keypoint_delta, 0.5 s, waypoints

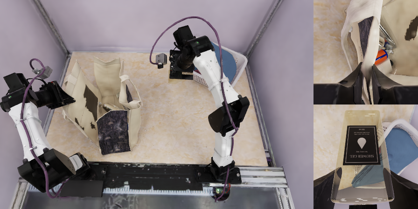R 119 708 569, -18 92 35, 1 -36 93, 73. L -372 714 420, 39 64 66, 87 -48 -4, 12. Camera 965, -1 88 48, 100 1 0

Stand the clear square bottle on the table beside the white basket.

R501562517563490472535549399 L500500500489506501511494499
